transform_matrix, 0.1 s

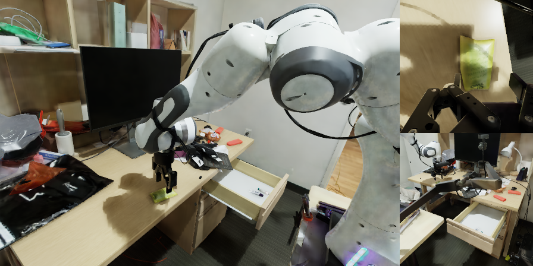R 610 88 53, -2 0 -100, -95 32 2, 75. Camera 178 585 590, 47 -78 -42, -83 -55 10
matrix: -0.317 -0.948 -0.022 0.610 -0.948 0.317 -0.002 0.088 0.009 0.020 -1.000 0.053; gripper: 0.075

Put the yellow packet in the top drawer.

matrix: -0.302 -0.953 -0.001 0.614 -0.953 0.302 -0.003 0.083 0.003 0.000 -1.000 0.028
